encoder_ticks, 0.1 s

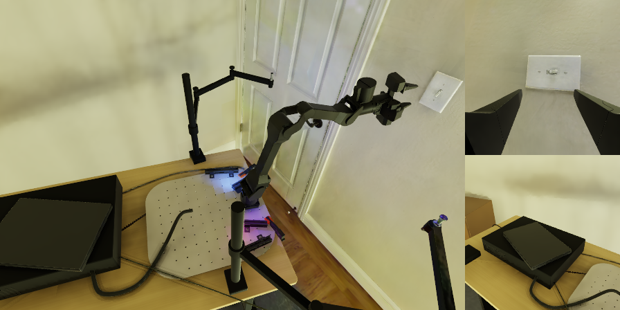R joints -169 105 84 32 15 87, -568 -61 390, -98 8 19, -19 2 -98, 68. Camera 188 555 870, -14 -68 -71, -98 21 0
120,3246,3003,2417,2218,3037,68

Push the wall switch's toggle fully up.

117,3264,3021,2427,2225,3034,69
